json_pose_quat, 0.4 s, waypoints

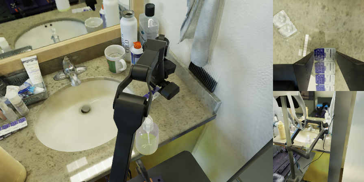R 327 -351 51, 3 -17 -98, -98 -19 0, 41. Camera -125 -12 725, 56 -30 -77, -48 -88 -1
{"arm": {"position": [0.327, -0.351, 0.051], "rotation": [0.056, 0.768, -0.634, 0.067], "gripper": 0.041}}

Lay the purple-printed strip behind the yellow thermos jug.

{"arm": {"position": [0.328, -0.340, 0.051], "rotation": [0.054, 0.771, -0.632, 0.065], "gripper": 0.032}}
